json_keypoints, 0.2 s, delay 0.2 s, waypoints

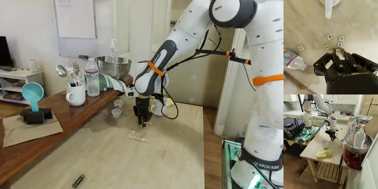R 517 -127 17, -1 -1 -100, -90 43 1, 31. Camera 209 639 517, 36 -86 -37, -92 -40 4
{"arm": {"points": [518.0, -126.4, 136.7, 539.7, -138.5, 16.6, 493.7, -116.3, 16.9]}}

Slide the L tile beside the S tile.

{"arm": {"points": [516.2, -125.9, 138.8, 538.4, -138.0, 18.8, 492.6, -115.9, 18.8]}}
